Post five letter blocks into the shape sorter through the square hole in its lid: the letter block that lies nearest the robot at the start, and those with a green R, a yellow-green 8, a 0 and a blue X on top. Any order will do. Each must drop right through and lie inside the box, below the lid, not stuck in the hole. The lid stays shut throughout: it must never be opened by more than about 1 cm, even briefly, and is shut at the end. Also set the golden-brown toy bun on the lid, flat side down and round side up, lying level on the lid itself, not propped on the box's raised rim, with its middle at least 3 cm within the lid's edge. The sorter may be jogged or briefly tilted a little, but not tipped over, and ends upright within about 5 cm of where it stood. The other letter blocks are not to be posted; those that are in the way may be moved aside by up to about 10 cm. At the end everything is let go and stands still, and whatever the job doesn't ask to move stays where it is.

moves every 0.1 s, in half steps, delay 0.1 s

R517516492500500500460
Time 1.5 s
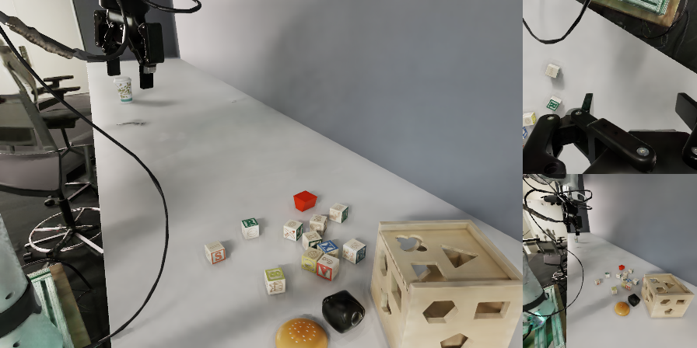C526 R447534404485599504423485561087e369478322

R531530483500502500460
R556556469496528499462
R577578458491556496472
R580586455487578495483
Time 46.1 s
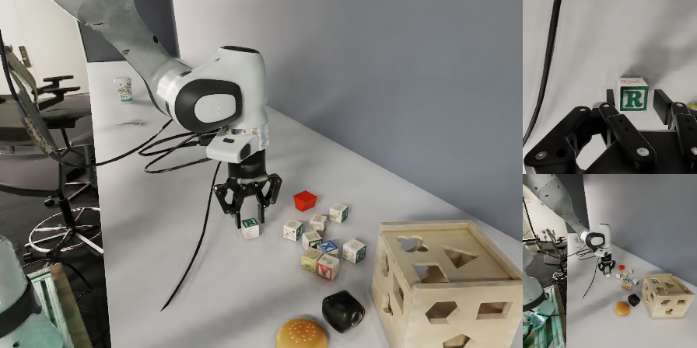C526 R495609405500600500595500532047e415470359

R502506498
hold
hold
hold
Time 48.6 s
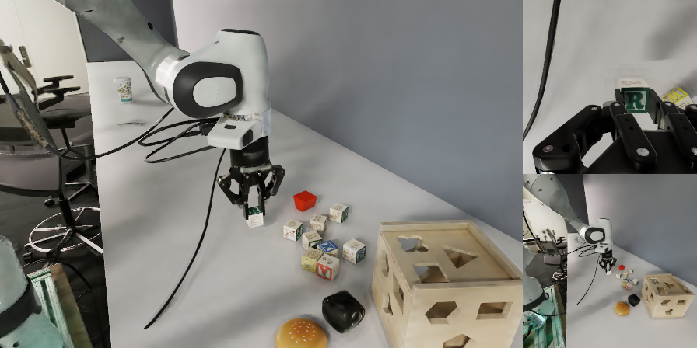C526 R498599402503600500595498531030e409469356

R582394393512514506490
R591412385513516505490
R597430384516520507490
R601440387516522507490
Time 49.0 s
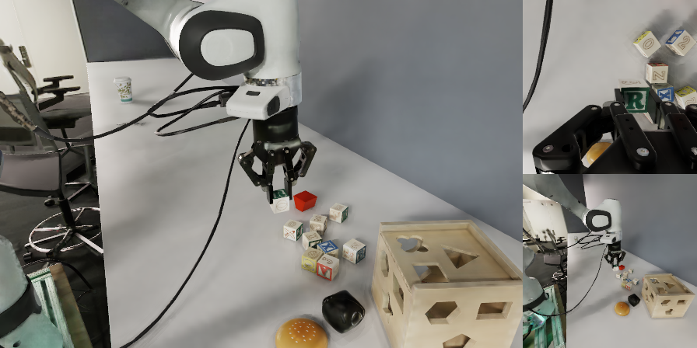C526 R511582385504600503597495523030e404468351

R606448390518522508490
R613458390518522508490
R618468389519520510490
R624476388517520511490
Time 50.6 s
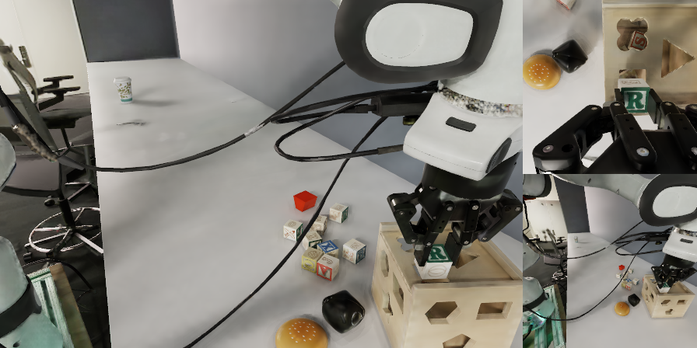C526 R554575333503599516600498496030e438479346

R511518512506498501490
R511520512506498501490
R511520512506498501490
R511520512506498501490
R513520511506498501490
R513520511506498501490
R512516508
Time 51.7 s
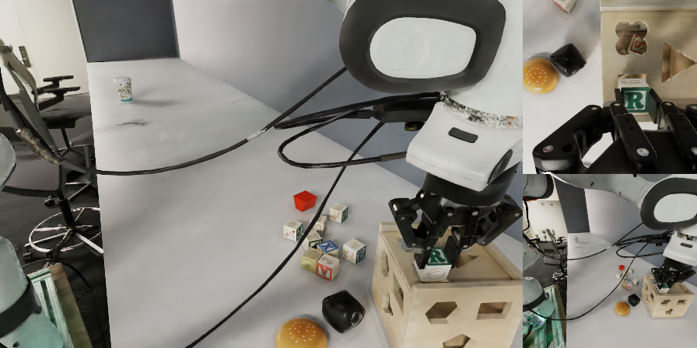C526 R555577335502598518600498497030e440480346

R502506502
hold
hold
R500494500
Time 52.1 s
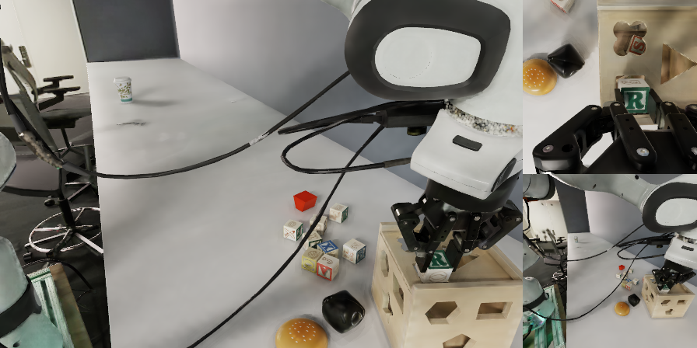C526 R556578335502598519600499497030e441481346

R498496500
R498498500
R496498501
R496498501
R496498501
R496498501
R496498501
R496498501
R496498501
R496498501
R496498501
R496498501
R496498501
R496500501
R496500501
R496500501
R496500501
R500504498
R503508495
R507512496
R511516495
R510520498500500502490
R510522500
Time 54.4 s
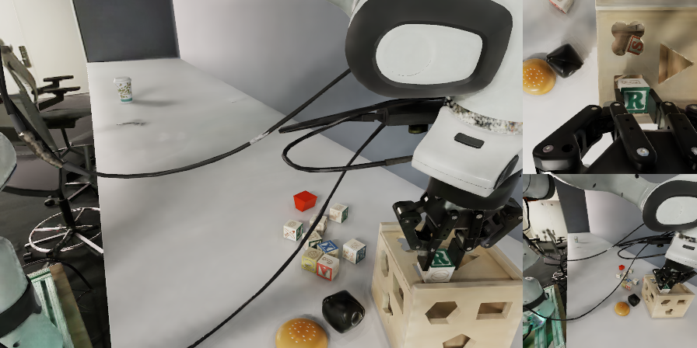C526 R556578335502598519600498497030e441481346

R509522502501500504490
R507520503
R502518502
R500514500
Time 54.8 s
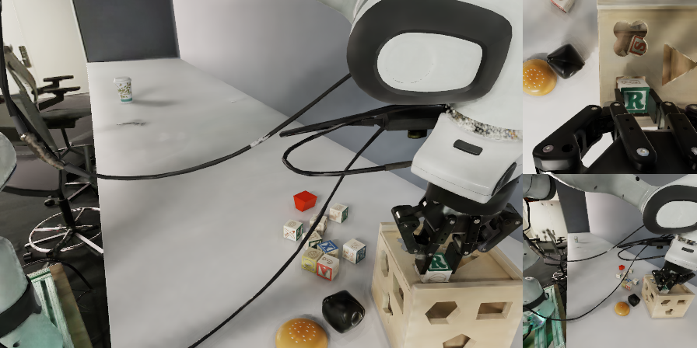C526 R556580335501598519600499497030e442481346

R500512500
R502512500
R502510500
R504510499
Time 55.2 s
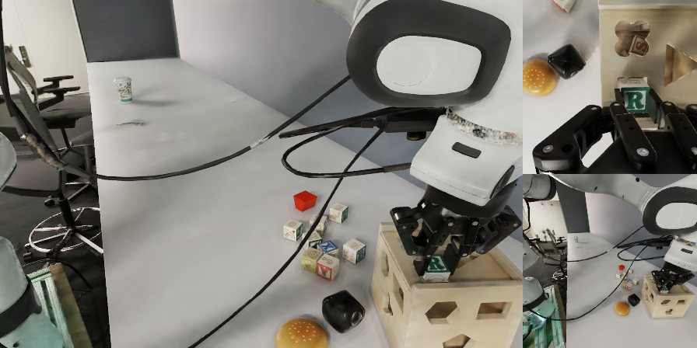C526 R555580335501598519600500497030e442482346

R504508499
R504508499
R504506499
R506502499
R506500499
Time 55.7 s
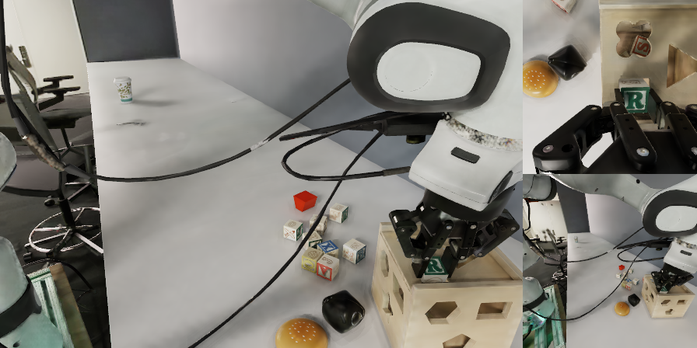C526 R555581335500598519600501497030e443482346

R505498497
R505498497
R505498497
R506498499
R506498499
R506498499
R504500499
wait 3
R500502502
R501502504
R501502506
R502502508
R500502508
R499500506
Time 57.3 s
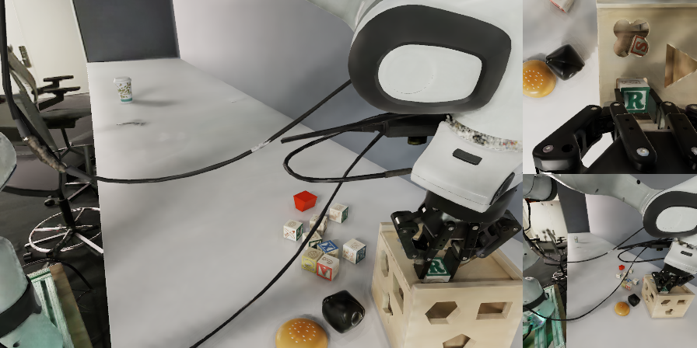C526 R556582335500598519600500497030e443482346

R499500506
R499500506
R499500506
R499500504
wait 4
R498500500498502500517
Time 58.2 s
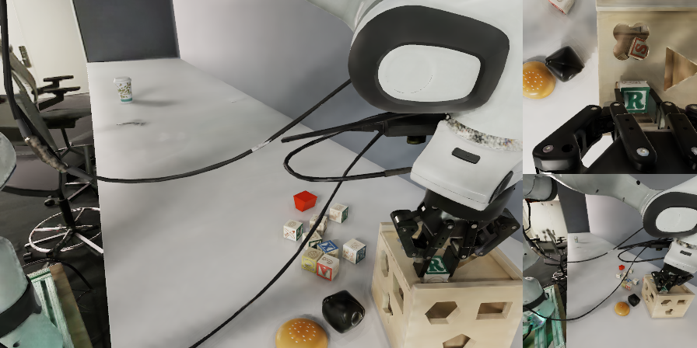C526 R556582336501598519600500497030e443482346

R498500500498502500517
R498500500498502500517
R498500498500502500509
hold
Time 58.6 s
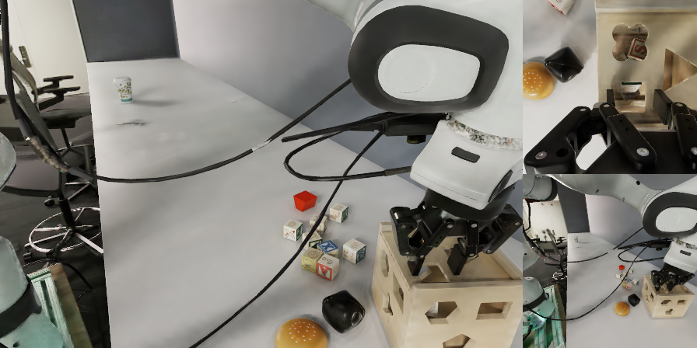C526 R556582336501598519600500497047e443482346

R497500497
hold
hold
hold
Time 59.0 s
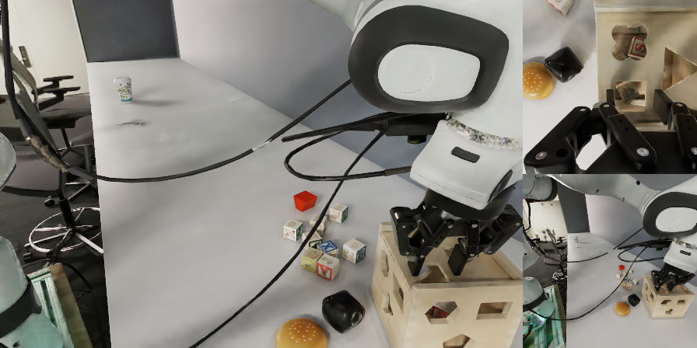C526 R556582336501598519600500497047e443482346

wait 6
R495476505
R492452510
R467444553498486498500
R442446595495474497500
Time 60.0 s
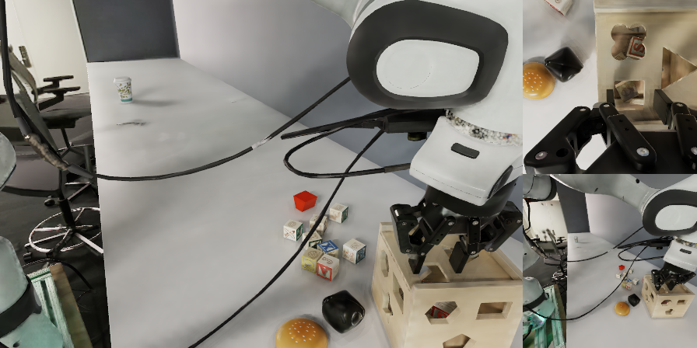C526 R556580337502598519600499497047e441481347

R412464635489454496500
R394484655487438495500
R390502656484424491500
R388516650483416489500
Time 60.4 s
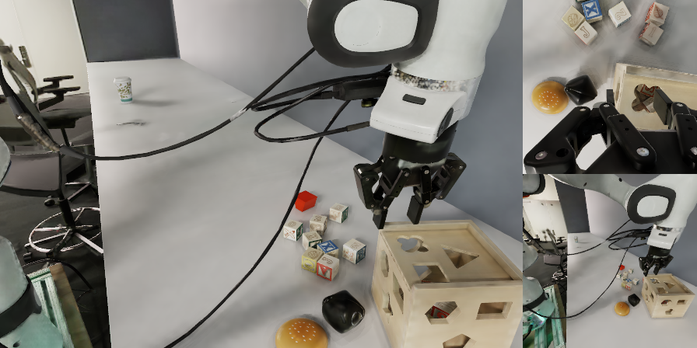C526 R547574356500599516598497518047e432476350

R393528641483412489500
R396536636483410489500
R401546631484414491500
R406554628484418493500
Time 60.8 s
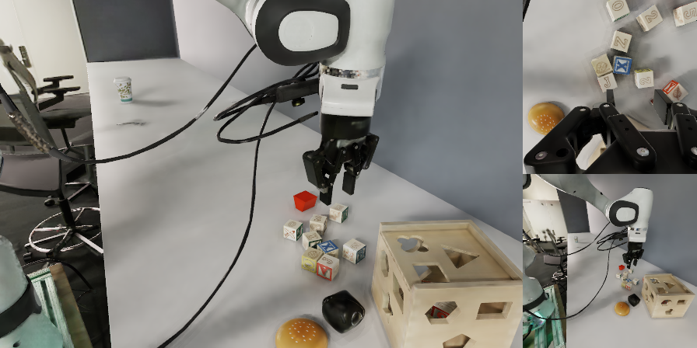C526 R532579381499600508582496557047e422472354

R420568610487432495500
R437580592489446496500
R463580554493464497500
R485578524496478499500
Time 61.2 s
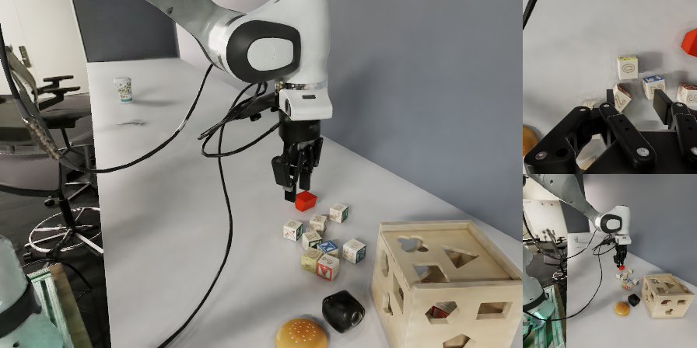C526 R518590400499600502560499580047e420472358

R505552503498488498500
R513530495498492498500
R516510496498494498500
R516500496498494498500
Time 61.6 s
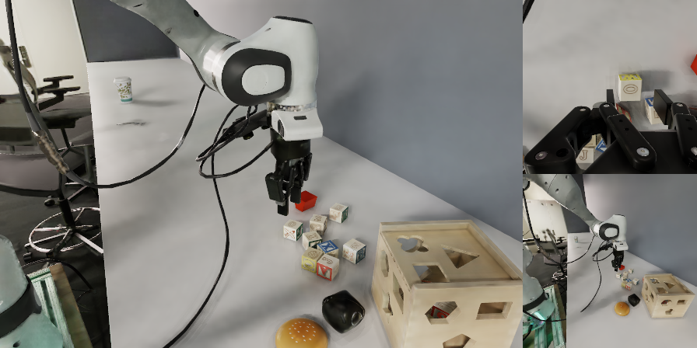C526 R516598403499600502556499583047e422473359

R515498495498494498500
R515498495498494498500
R514498497498494498500
R512498499
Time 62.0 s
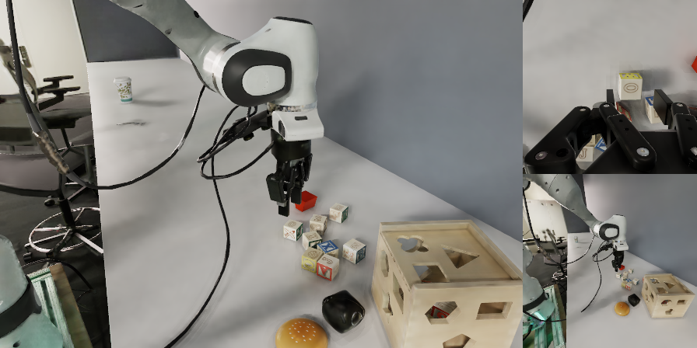C526 R516598402500600501555499583047e422473359

R511500502
R507502503
R505502503
R500502502
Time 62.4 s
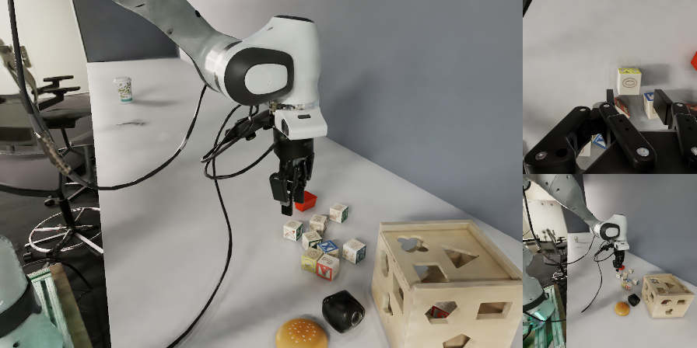C526 R517597402501600501554499584047e423473359

hold
hold
hold
hold
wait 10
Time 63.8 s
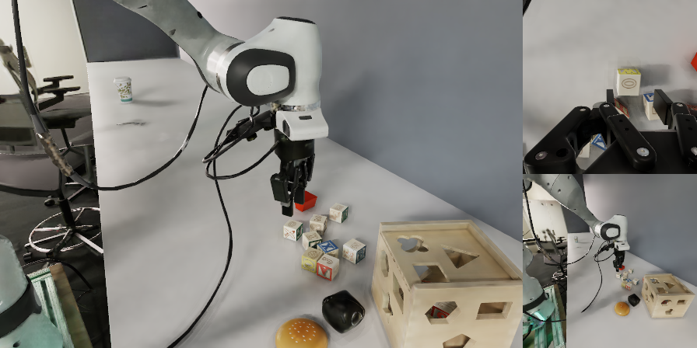C526 R518598402500600500554500584047e424473360

R500520500
R500542500
R500560500500498500500
R502574502
R505568503
R505558503
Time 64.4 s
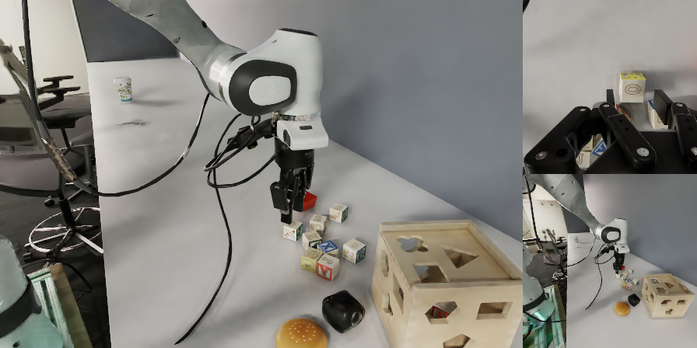C526 R517602402498600500554501584047e426474361

R504538501
R504524501
R504514501503498495500
R504512501503498493500
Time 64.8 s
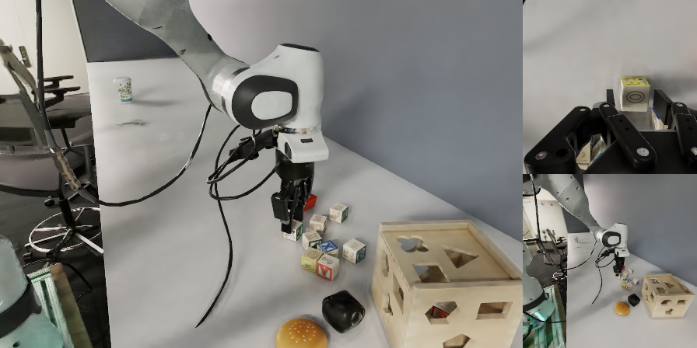C526 R517608402498600499553502584047e430476362

R504512501503498495500
R502512502
R500512500
R500508498
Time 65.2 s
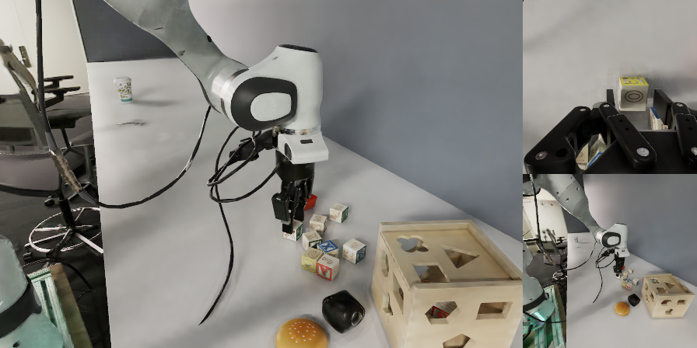C526 R518609402499600500553501585047e430476362

R500506498
hold
hold
hold
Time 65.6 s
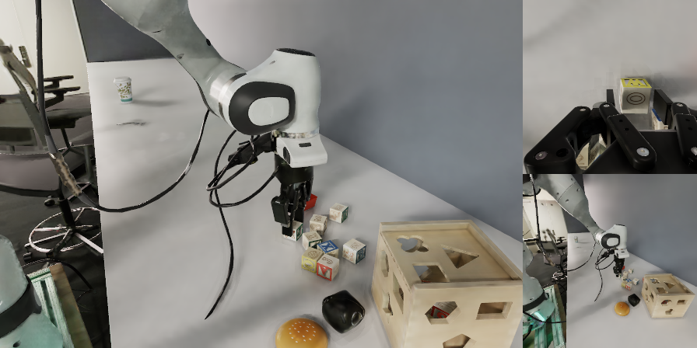C526 R517610402500600500552500585047e430476362

hold
R500498502500502500460
R500498502500502500460
R500498502500502500460
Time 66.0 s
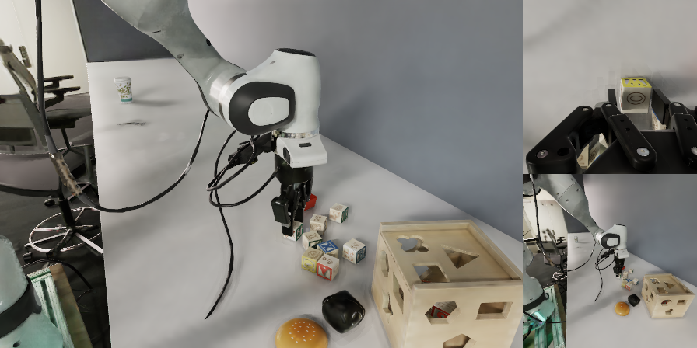C526 R517610402500600500552500585038e430476362

R500498502500502500468
R500498502500502500471
R500498502500502500471
R500498502500502500471
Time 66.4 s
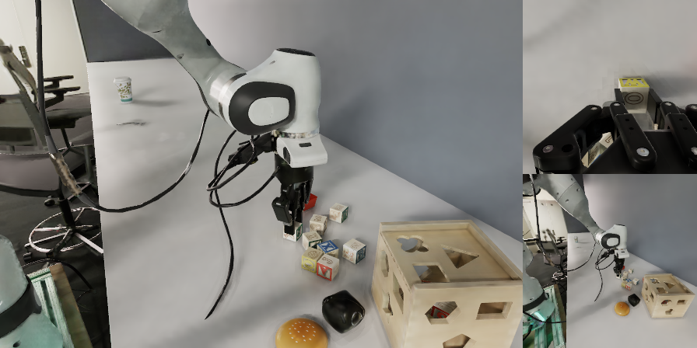C526 R517610402500600500553500585030e430476362

hold
hold
hold
hold
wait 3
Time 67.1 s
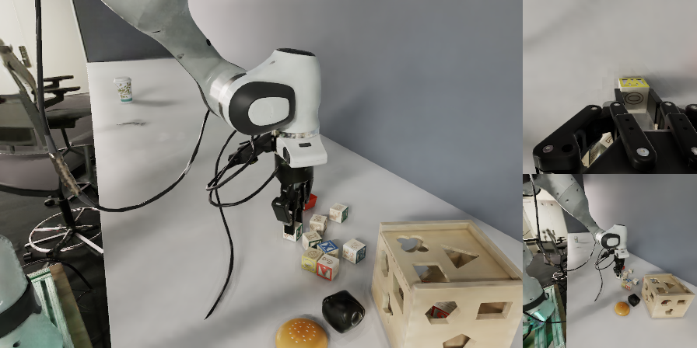C526 R517610402500600500553500585030e430476362

hold
R500474500
R502448500
R510406479500502500490
R513374460500504502490
R528360424503522503490
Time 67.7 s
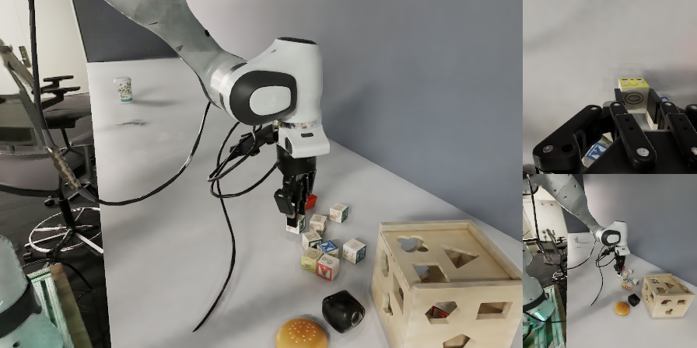C526 R519605402501600501554499584030e428475362

R541360399507538503490
R553376373511556504490
R559394362513568505490
R564412358514576509490
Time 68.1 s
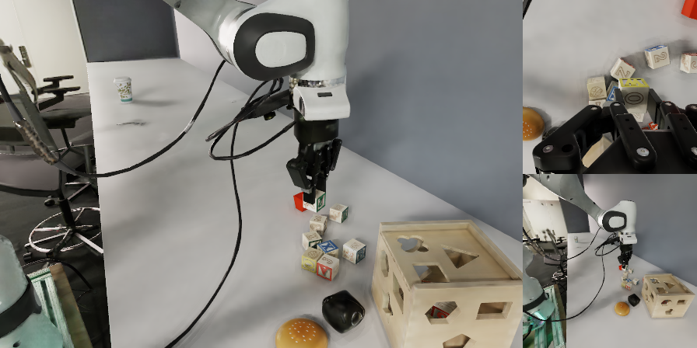C526 R528583387503600505570494571030e420471355

R567424360515582511490
R573436360515582513490
R579446359516582515490
R587464357516574515490
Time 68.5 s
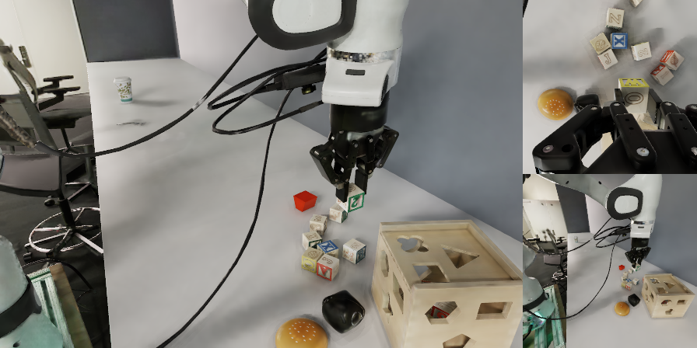C526 R538569365504599513593491535030e420471350

R592480354514568517490
R586512366509548514490
R583540379505530513490
R560564423502516510490
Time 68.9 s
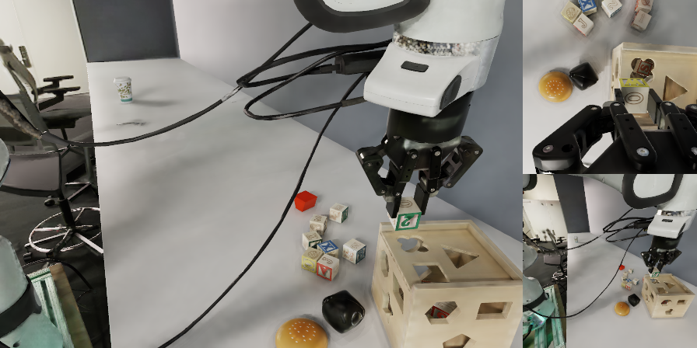C526 R549565342506598519600494502030e429475348

R538576461500506510490
R522562489502500508490
R514540499
R512520497
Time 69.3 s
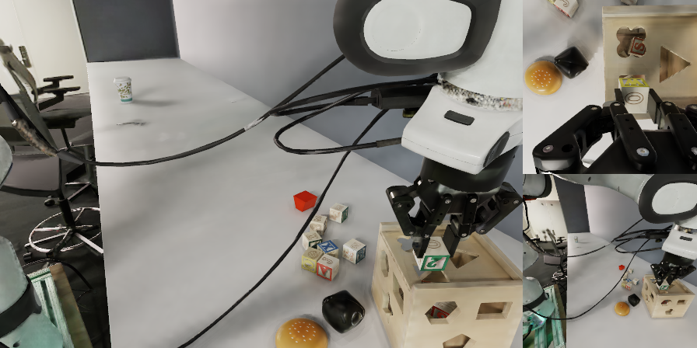C526 R554574335503598519600498495030e438479347

R509512496
R509510496
R507512494
R507514494
R507516494
R507518494
R507518494
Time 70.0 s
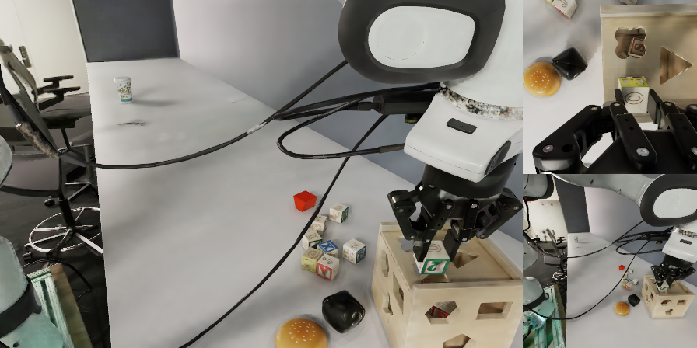C526 R554575336502598519600499495030e439480347

R507518494
R507518494
R505516495
R505514495
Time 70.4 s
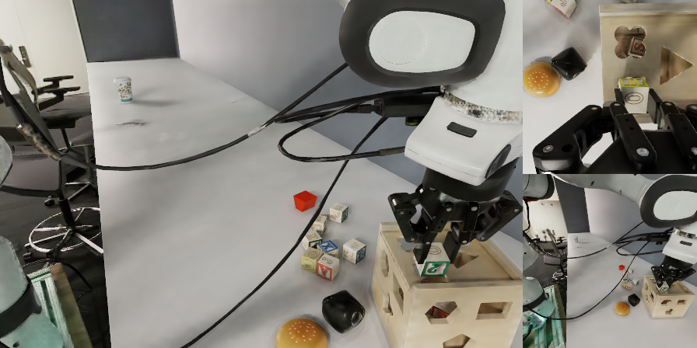C526 R555576336502598519600499495030e440480347

R505514495
R505512495
R505512495
R503508497
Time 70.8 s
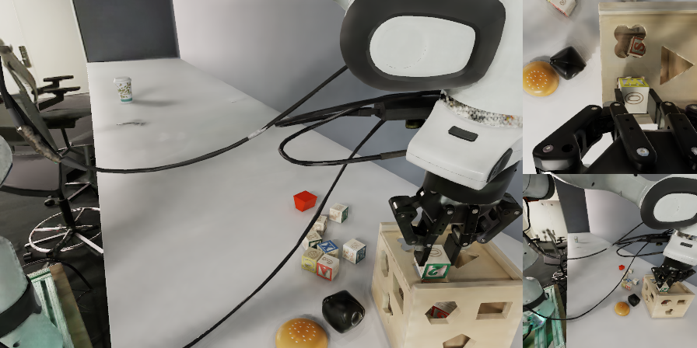C526 R555577335502598519600498496030e440480347

R502504500
hold
R502496502
R502496502
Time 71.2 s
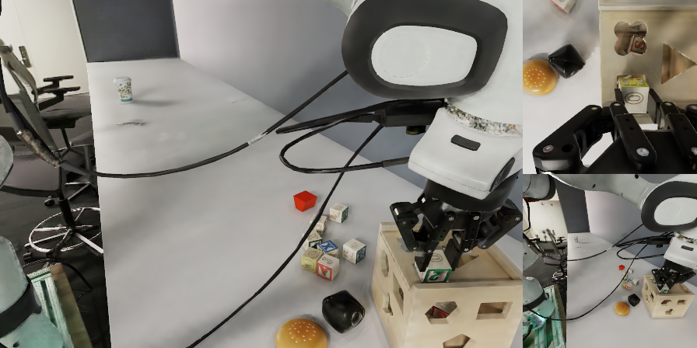C526 R555578335502598519600498497030e441481347

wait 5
R502504498
R505508495
R507508494
R509510496498498502490
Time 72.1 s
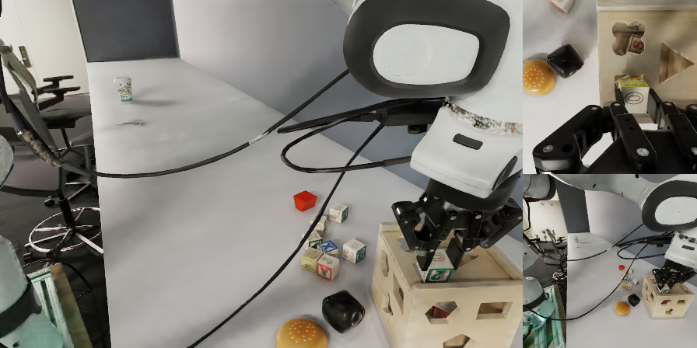C526 R556578335503598519600498497030e441481347

R512512497
R510514500
R506514501
R502512502
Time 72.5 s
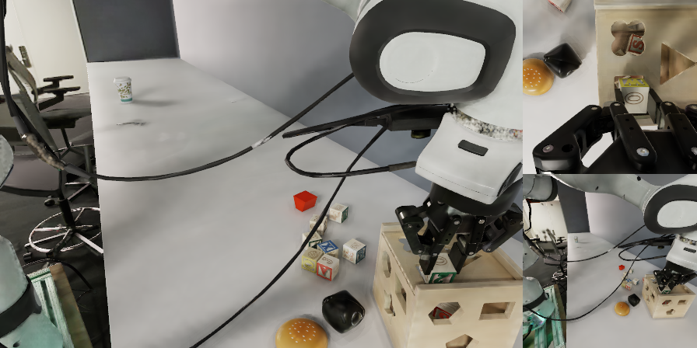C526 R557580335502598519600499497030e443482347

R498510502498500502490
R494506501
R492504502
R490502502
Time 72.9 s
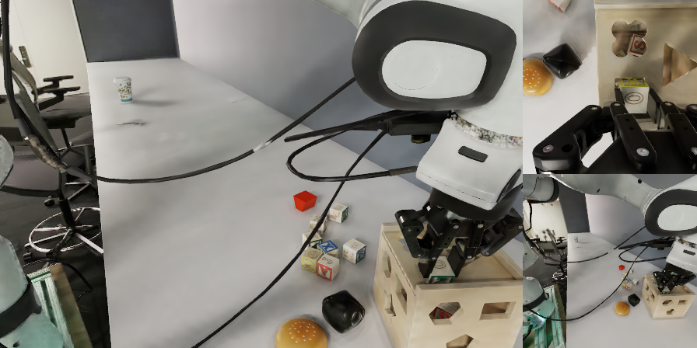C526 R557581335501598519600500497030e444483347

R488502501
R488502501
R488502501
R488502501
R488502501
R488502501
R490500500
R492498502
R494496501
R496496501
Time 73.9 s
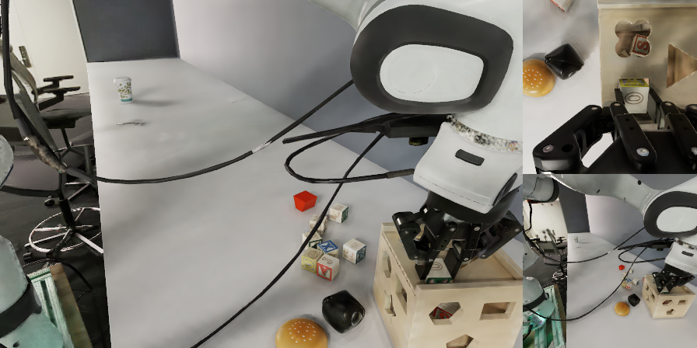C526 R556582335500598519600500497030e443482347

R498496498
hold
hold
hold
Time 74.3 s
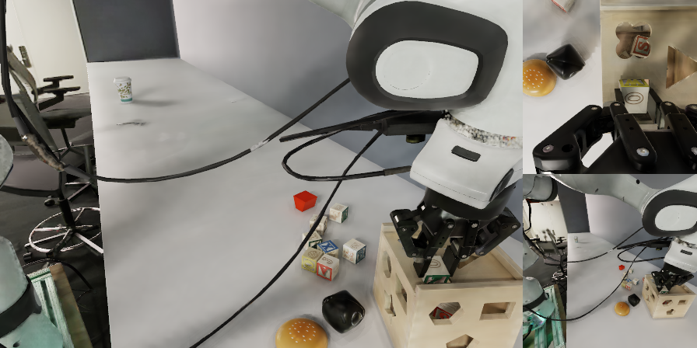C526 R555581335501598519600500498030e443482347

hold
hold
R500502498500500500515
R500502498500500500515
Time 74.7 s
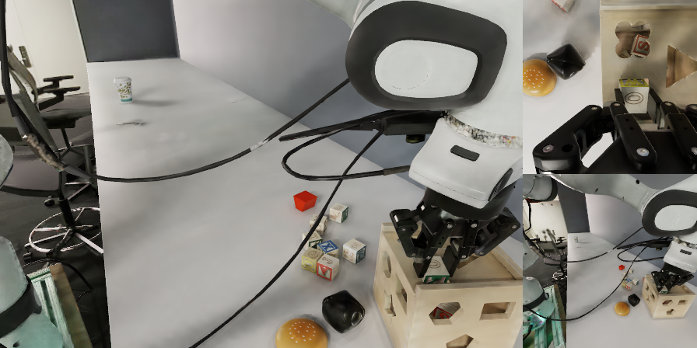C526 R555581335501598519600500497030e442482347

R502502500500500500515
R502500500500500500507
hold
hold
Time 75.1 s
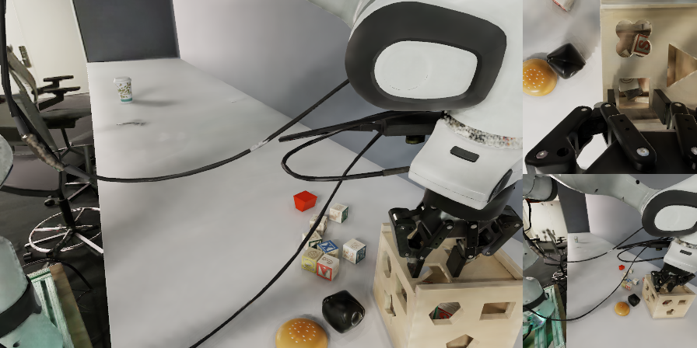C526 R555581335501598518600500497045e442482347

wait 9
R500480502
R499458504
R480448539498496500500
R460446575496492501500
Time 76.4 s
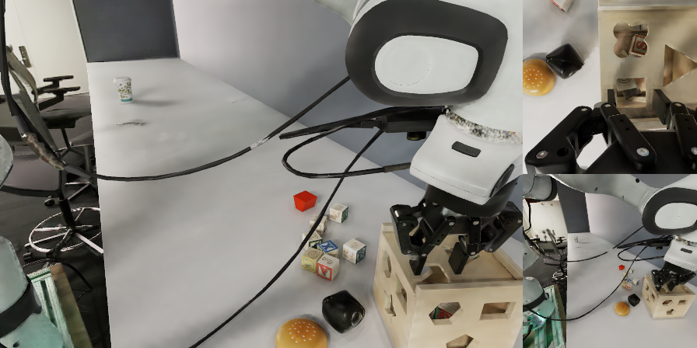C526 R556579335502598518600499497045e441481348

R433462614494486501500
R413484639490482502500
R400506646488478501500
R400520646485476499500
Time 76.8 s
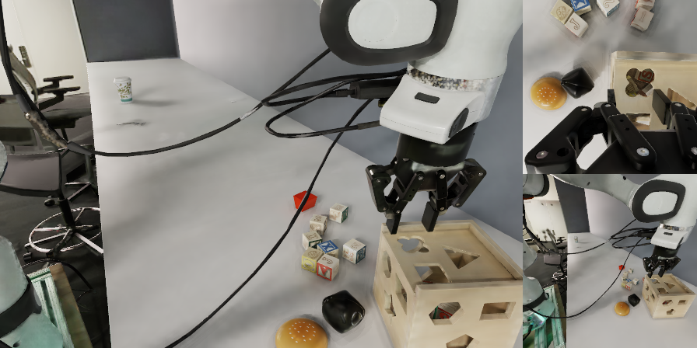C526 R550574351501599514600499504045e435477351

R400534639485476497500
R405542632485476497500
R409556623487476497500
R414566618487478497500
